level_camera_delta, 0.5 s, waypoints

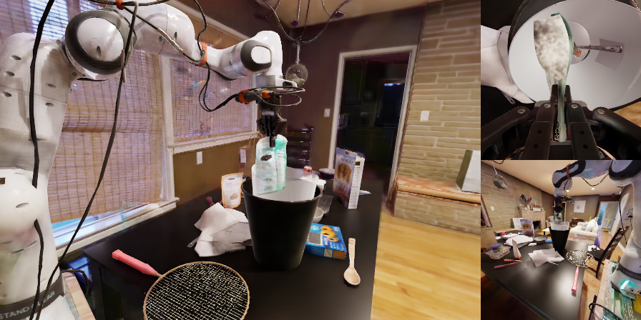R 109 111 806, 7 100 0, 56 -4 -83, 8. Camera 532, 0 21 98, 100 -1 0

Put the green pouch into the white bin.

R515611497493503504492
